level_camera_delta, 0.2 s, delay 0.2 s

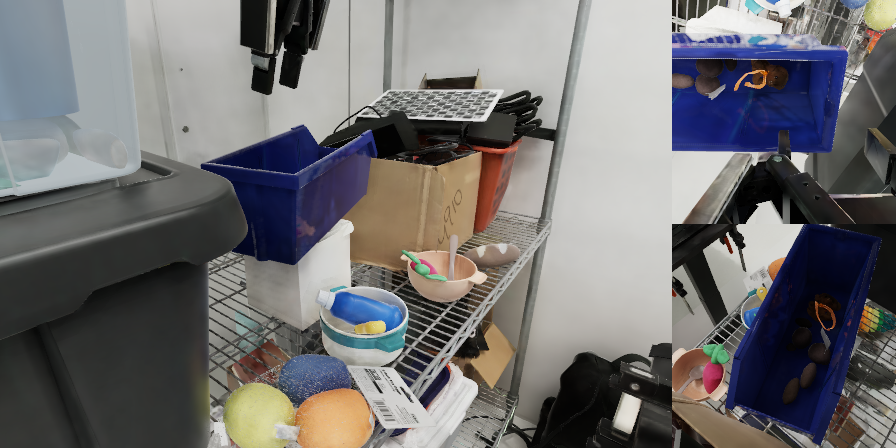R -66 13 471, -24 96 15, -35 6 -93, 59. Camera 380, 0 36 93, 100 1 0

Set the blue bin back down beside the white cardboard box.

R500498502501498504501
